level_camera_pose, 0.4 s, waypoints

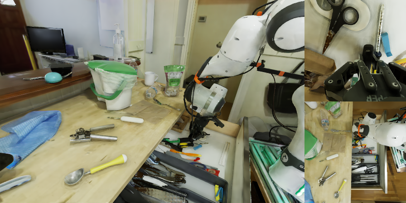R 256 574 673, -30 95 -7, 14 -3 -99, 26. Camera 410, 2 45 89, 100 -5 0
R564643418470595493514497401026

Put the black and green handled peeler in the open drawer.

R562644422470595496514500401041
